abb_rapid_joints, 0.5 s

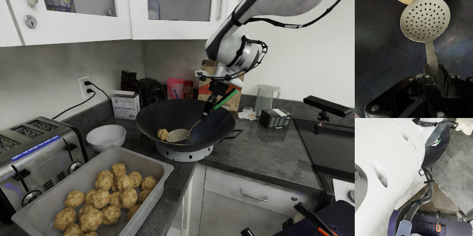R joints -26 23 15 -114 23 130 108, 594 -38 154, 2 42 -91, 68 -67 -29, 17. Camera 47 362 492, 80 -39 -46, -44 -90 1
MoveAbsJ [-25.6,23.5,15.0,-113.7,23.2,130.1,108.0], vmax, fine, tool0;
g_MoveTo 16.7;

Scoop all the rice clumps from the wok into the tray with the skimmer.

MoveAbsJ [-26.1,25.2,16.3,-112.3,23.9,130.6,106.6], vmax, fine, tool0;
g_MoveTo 0.0;
